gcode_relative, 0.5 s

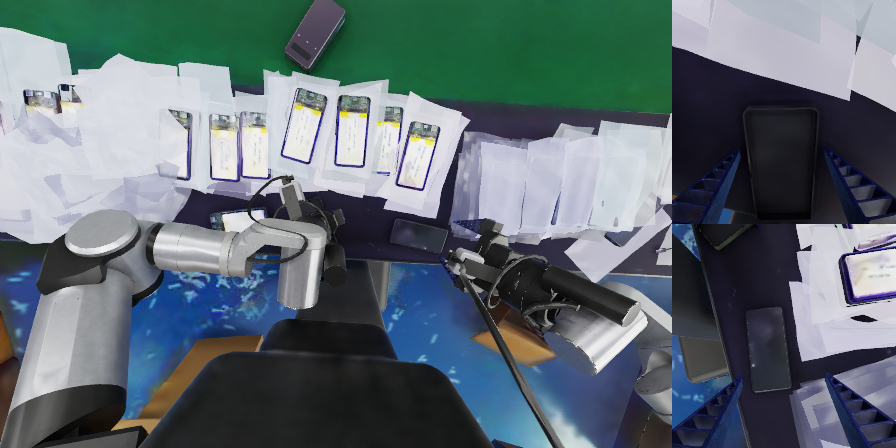R 139 -250 105, 11 46 -88, 97 -26 -1, 84. L 154 55 14, 8 3 -100, 40 -92 0, 84. Camera 311 2 716, -23 -1 -97, 6 -100 -1

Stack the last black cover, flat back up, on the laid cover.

T1 G91 G1 X0.0 Y0.0 Z0.0 A0.0 B0.0 C0.0 S84.3
T2 G91 G1 X-0.7 Y0.1 Z-0.2 A0.0 B-0.4 C0.1 S52.5
